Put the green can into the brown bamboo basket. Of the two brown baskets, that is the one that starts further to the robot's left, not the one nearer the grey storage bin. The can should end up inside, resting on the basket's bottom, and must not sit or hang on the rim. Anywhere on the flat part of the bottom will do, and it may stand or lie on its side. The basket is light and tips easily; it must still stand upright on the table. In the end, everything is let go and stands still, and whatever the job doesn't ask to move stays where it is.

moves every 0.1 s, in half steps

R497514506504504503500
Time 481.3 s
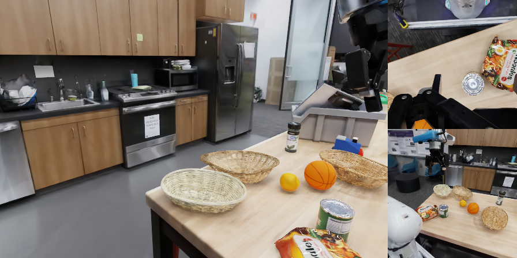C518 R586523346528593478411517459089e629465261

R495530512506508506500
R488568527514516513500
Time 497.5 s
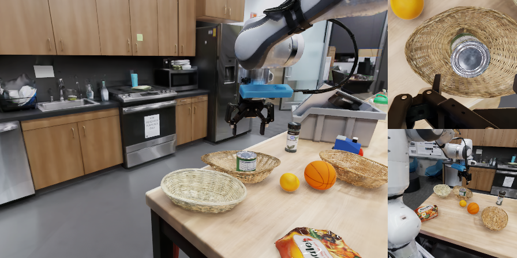C518 R545565426501600501401501490089e602467324

R501498493
R502498495
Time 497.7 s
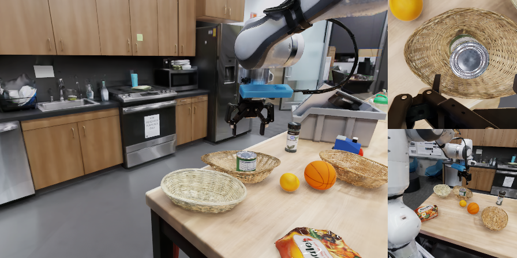C518 R545565425500600500401500490089e602467324

R503498496
R503498498
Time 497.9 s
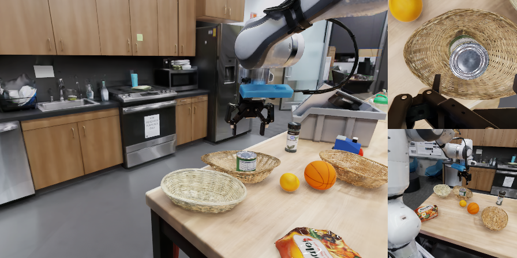C518 R545565425500600500401500490089e602467324

R503498498
hold
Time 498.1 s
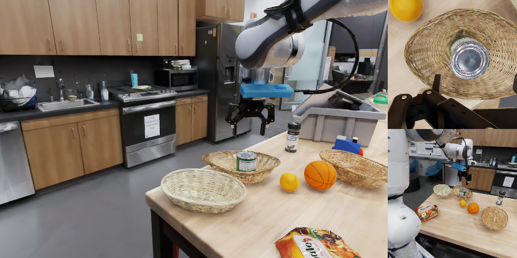C518 R545565425500600500400500490089e602467324

hold
hold
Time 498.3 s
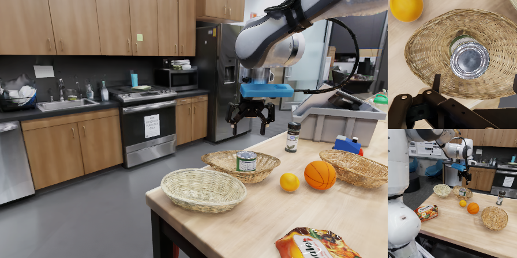C518 R545565425500600500400500490089e602467324

hold
hold
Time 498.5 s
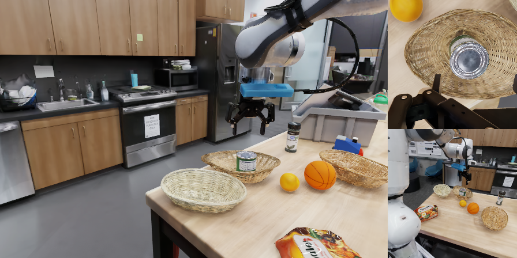C518 R545564425500600500401500490089e602467324

hold
hold
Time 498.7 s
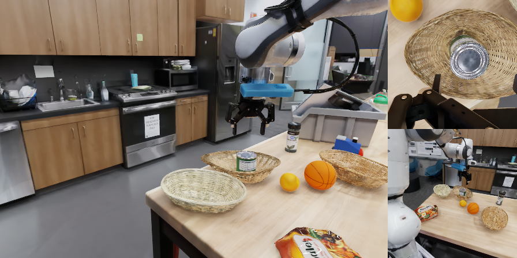C518 R545564425500600500401500490089e602467324

hold
hold
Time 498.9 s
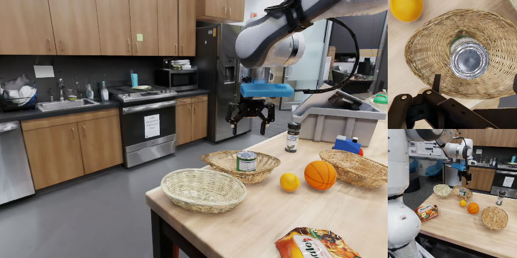C518 R545565425500600500400500490089e602467324

hold
hold
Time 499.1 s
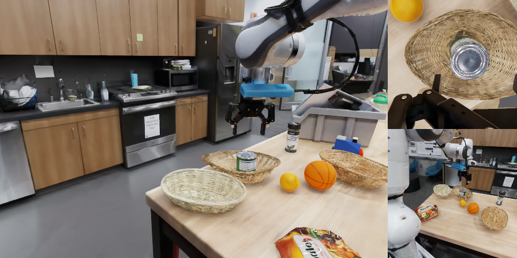C518 R545565425500600499400500490089e602467324

hold
hold
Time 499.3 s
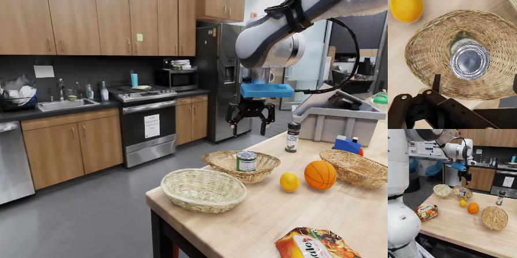C518 R545565425500600499400500490089e602467324

hold
hold
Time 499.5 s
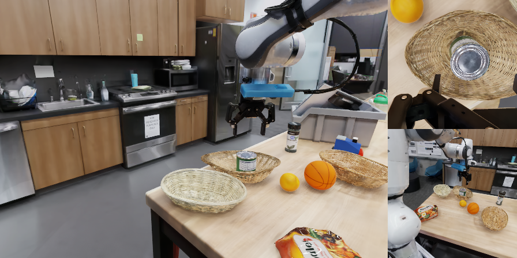C518 R545565425500600499401500490089e602467324

done
